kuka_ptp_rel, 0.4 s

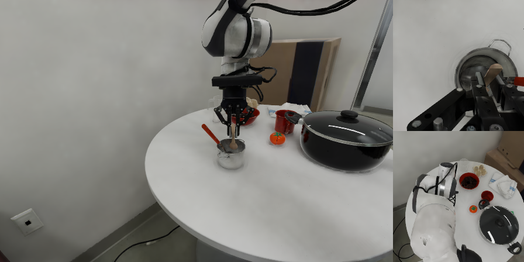R joints 16 43 -15 -87 22 109 28, 621 89 111, -32 20 -93, 59 81 -3, 12. Camera 161 398 412, 83 -32 -46, -39 -92 -6

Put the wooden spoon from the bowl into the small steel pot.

PTP_REL {A1 -0.59, A2 0.71, A3 0.48, A4 0.22, A5 0.22, A6 0.44, A7 -0.31}
GRIP(0.5)
